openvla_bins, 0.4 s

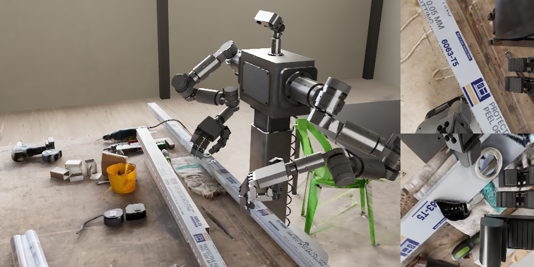R 21 89 2077, -17 88 44, 85 -10 52, 36, tips -59 -68 136, -68 -113 134, -42 -127 131, -6 -90 63. L 223 235 1576, 25 85 47, -88 41 -26, 71, tips -58 73 136, -71 149 129, -51 179 130, -11 105 32. Camera 861, 0 -94 -34

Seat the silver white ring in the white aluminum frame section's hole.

127 127 128 128 128 130 79 128 129 129 128 128 128 127 127 129 128 128 128 128 128 128 128 128 128 144 128 128 128 128 128 128 128 128 128 128 128 128
